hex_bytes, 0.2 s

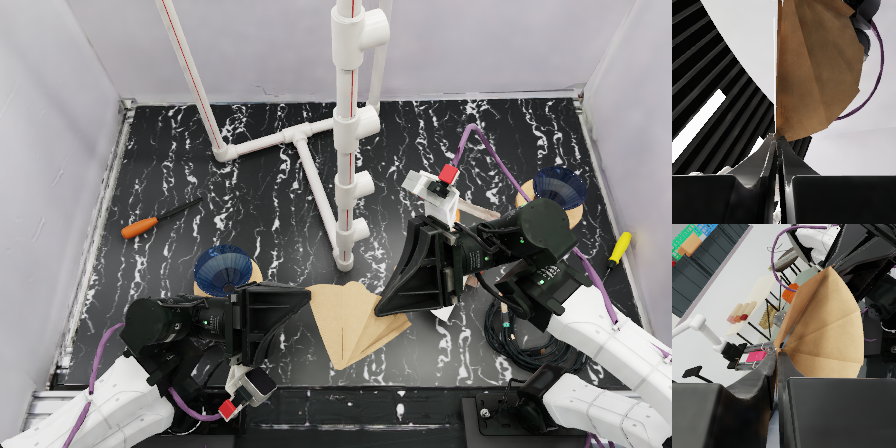R 46 588 235, -94 -11 -32, -32 63 71, 0. L -56 605 242, 93 -29 -22, 36 77 52, 1. Camera 976, -2 86 50, 100 2 0

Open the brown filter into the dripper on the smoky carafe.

8067FB8018098047E5FFF8038248037E38067D7CD3
